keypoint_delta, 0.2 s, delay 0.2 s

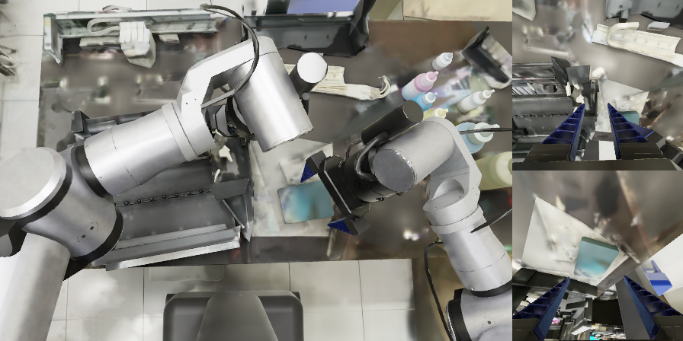R 185 774 59, -24 96 -13, 52 1 -85, 103. L 37 698 193, -2 98 18, 99 -1 16, 44. Camera 846, 7 99 15, 100 -7 0

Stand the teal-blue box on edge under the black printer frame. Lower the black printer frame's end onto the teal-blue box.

R500503498508498517463496495 L499500501496500500505500501
